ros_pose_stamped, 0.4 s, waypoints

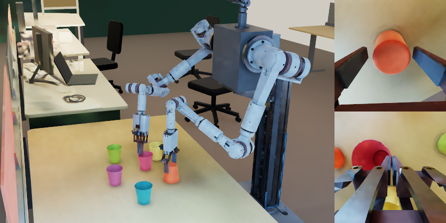R 496 -63 80, 12 21 -97, 49 -86 -12, 3. L 400 113 59, 0 -1 -100, -71 -71 1, 77. Camera 982 1678 954, -32 -88 -34, -94 34 0
right_pose: {position: {x: 0.4957, y: -0.0631, z: 0.0802}, orientation: {x: -0.961, y: -0.248, z: -0.085, w: 0.087}}
right_gripper: {position: 0.0029}
left_pose: {position: {x: 0.4004, y: 0.1132, z: 0.0593}, orientation: {x: 0.924, y: -0.383, z: 0.002, w: 0.007}}
left_gripper: {position: 0.0771}

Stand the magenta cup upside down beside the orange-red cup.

right_pose: {position: {x: 0.4930, y: -0.0622, z: 0.1334}, orientation: {x: -0.960, y: -0.217, z: -0.086, w: 0.153}}
right_gripper: {position: 0.0000}
left_pose: {position: {x: 0.4065, y: 0.1073, z: 0.1461}, orientation: {x: 0.920, y: -0.386, z: 0.012, w: 0.063}}
left_gripper: {position: 0.0776}
